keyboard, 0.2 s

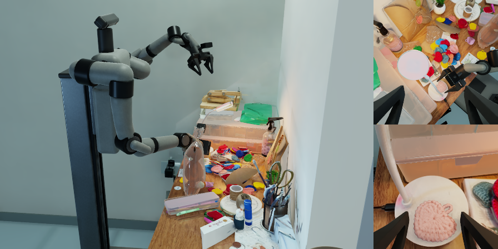R 80 755 1718, 31 50 81, 93 0 -36, 58. L 90 380 1763, 39 73 -56, -82 0 -57, 67. Camera 794, 0 34 94, 100 0 0

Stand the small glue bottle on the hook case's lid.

R> r5 z2
